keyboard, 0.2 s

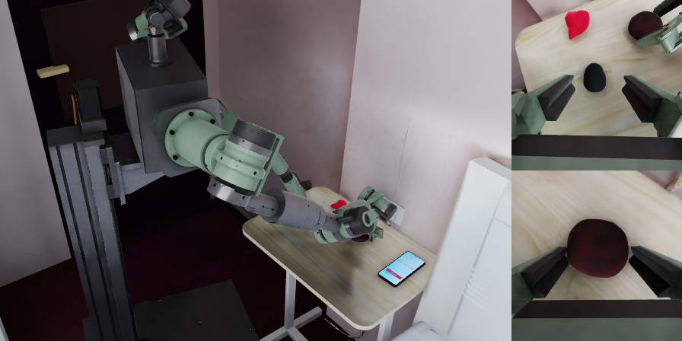R 354 1281 1467, 10 89 45, 98 0 -22, 75. L 187 1213 1537, 48 87 14, 28 0 -96, 63. Base. Camera 1290, 0 56 83, 100 0 0

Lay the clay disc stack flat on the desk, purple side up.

R> d1 w3
